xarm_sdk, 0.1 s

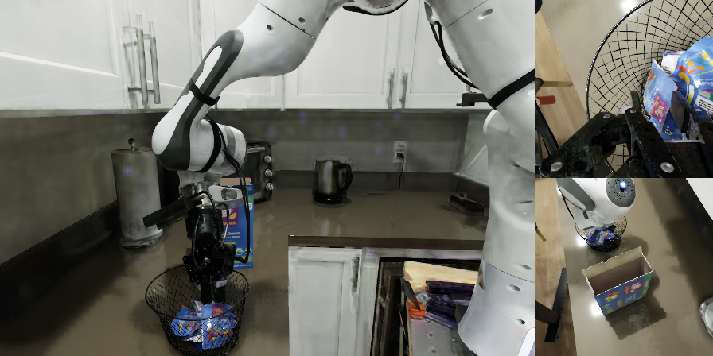R 490 84 95, -35 43 -83, 87 -17 -46, 34. Camera 204 519 447, 36 -90 -23, -93 -37 0
arm.set_servo_cartesian([489.6, 84.4, 95.0, -151.2, -18.6, 69.1])
arm.set_gripper_position(325)

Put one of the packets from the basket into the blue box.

arm.set_servo_cartesian([489.9, 87.2, 76.3, -149.6, -17.4, 69.2])
arm.set_gripper_position(319)
